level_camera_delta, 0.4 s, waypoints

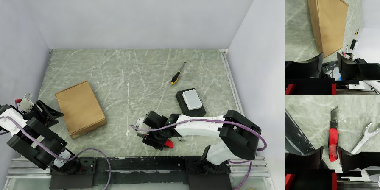R 82 939 306, -31 95 10, 31 0 95, 56. L -382 826 379, 40 66 64, 62 -71 34, 51. Camera 958, 1 85 52, 100 -1 0

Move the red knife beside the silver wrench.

R504503501500500498501 L501500500500500500499
